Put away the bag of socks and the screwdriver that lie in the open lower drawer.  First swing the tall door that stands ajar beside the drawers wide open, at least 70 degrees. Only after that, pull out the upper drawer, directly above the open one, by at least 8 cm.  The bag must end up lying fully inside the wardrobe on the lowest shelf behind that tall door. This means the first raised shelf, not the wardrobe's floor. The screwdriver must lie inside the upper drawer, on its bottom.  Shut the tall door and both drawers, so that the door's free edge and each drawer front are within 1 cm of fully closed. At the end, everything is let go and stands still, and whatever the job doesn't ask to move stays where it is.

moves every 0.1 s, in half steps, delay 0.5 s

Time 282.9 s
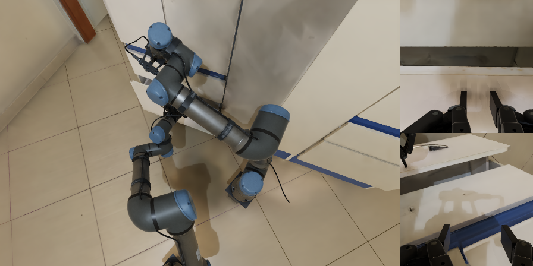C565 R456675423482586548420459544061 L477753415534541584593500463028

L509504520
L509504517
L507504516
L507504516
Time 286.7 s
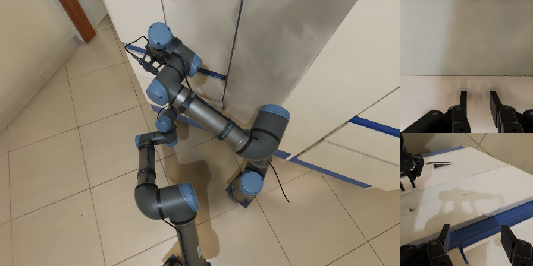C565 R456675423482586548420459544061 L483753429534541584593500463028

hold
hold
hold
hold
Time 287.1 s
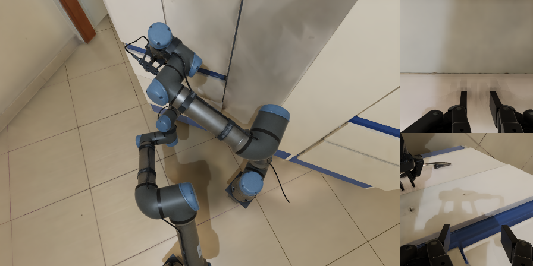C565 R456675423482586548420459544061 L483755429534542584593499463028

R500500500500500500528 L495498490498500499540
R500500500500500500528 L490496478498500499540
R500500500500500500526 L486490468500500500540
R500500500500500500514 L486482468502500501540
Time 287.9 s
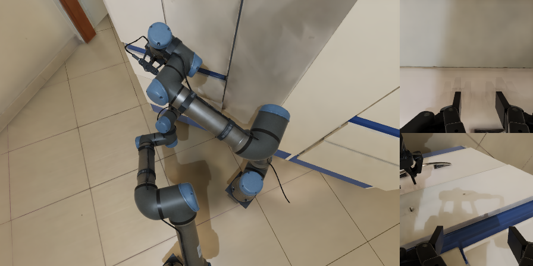C565 R456675423482586548420459544086 L482755426534542584593499463054

L493484484
L492482486
L491480480
L491480483
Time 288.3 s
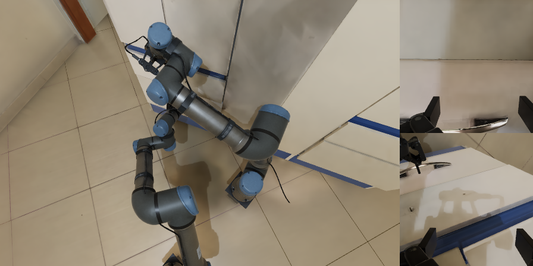C565 R456675423482586548420459544088 L480753421534542584593499463088

L493482484
L492482486
L492484486
L494484487
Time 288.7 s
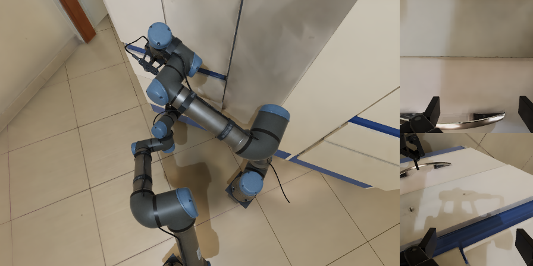C565 R456675423482586548420459544088 L479752418534542584593499463088

L495486490
L495486490
L495488492
L496488491
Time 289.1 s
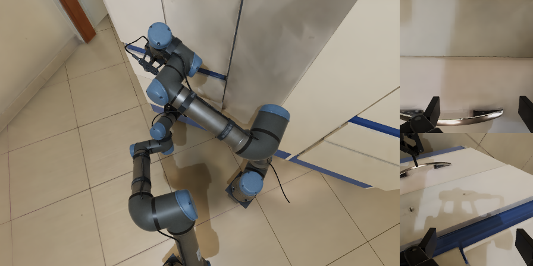C565 R456675423482586548420459544088 L478750416534542584593499463088

L495488492
L495488492
L496490495
L497490493
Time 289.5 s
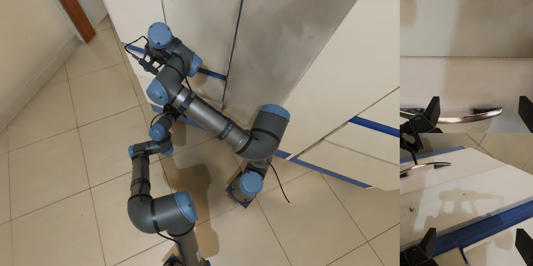C565 R456675423482586548420459544088 L477749414534542584593499463088

L497490493
L497488493
L496490495
L496490495
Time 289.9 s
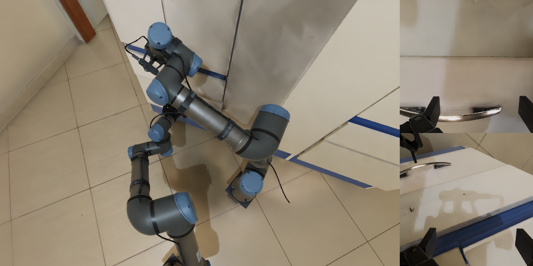C565 R456675423482586548420459544088 L477748413534542584593499463088

L496490495
L497490493
L497490493
L497490493
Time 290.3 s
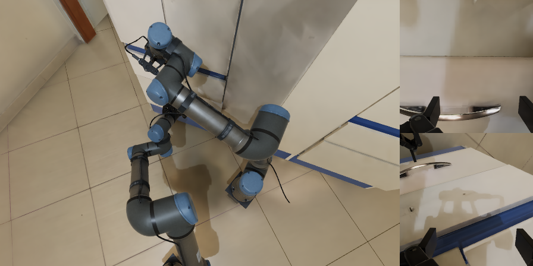C565 R456675423482586548420459544088 L477747412534542584593499463088

L496490495
L498492496
L497494498
L498492499
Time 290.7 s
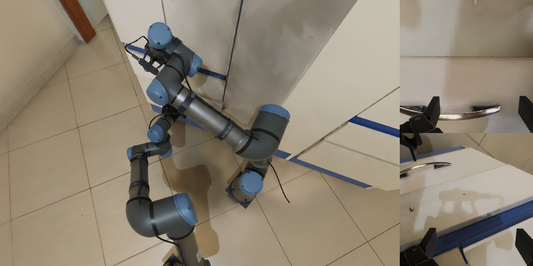C565 R456675423482586548420459544088 L476747411534542584593499463088

L498492499
L498494499
hold
hold
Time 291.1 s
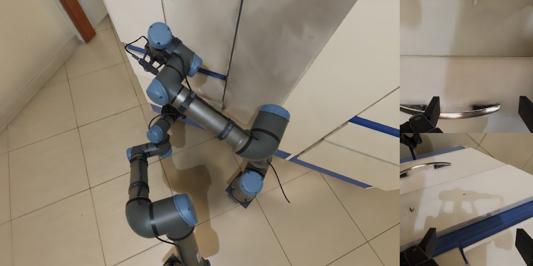C565 R456675423482586548420459544088 L476747411534542584593499463088

hold
hold
hold
hold
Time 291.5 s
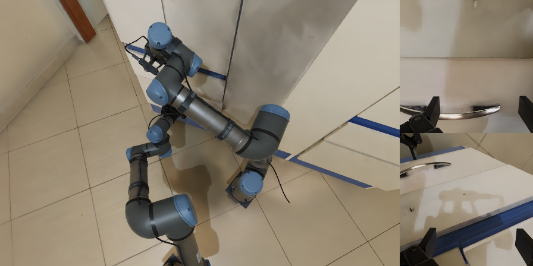C565 R456675423482586548420459544088 L476746411534542584593499463088

hold
hold
hold
hold
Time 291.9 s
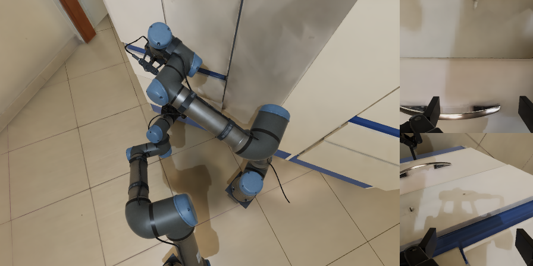C565 R456675423482586548420459544088 L476746411534542584593499463088

hold
hold
hold
hold
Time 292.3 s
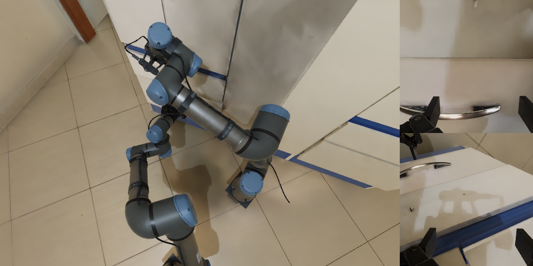C565 R456675423482586548420459544088 L476746411534542584593499463088

done
